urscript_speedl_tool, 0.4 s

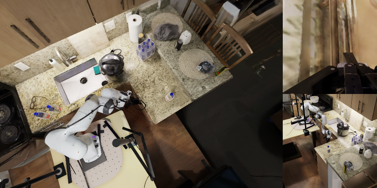R -9 1550 368, 81 56 -19, -59 74 -34, 0. Camera 1458, 0 96 30, 100 0 0

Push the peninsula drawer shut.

speedl(in_tool([0.017, 0.023, -0.025, 0.00, 0.00, 0.00]), a=5)
rq_move(254)
